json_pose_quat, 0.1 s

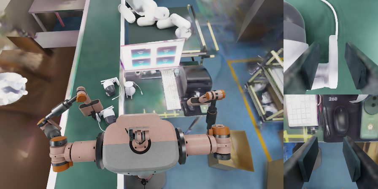R 370 -418 194, 29 1 -96, 0 -100 -1, 32. L 313 327 178, -27 -13 -95, -25 97 -6, 32. Camera -160 -15 1309, 50 0 -87, -5 -100 -3
{"right": {"position": [0.370, -0.418, 0.194], "rotation": [0.005, -0.989, 0.003, -0.145], "gripper": 0.032}, "left": {"position": [0.313, 0.327, 0.178], "rotation": [0.143, 0.119, -0.981, 0.049], "gripper": 0.032}}

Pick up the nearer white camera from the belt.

{"left": {"position": [0.312, 0.327, 0.176], "rotation": [0.142, 0.120, -0.981, 0.048], "gripper": 0.031}}
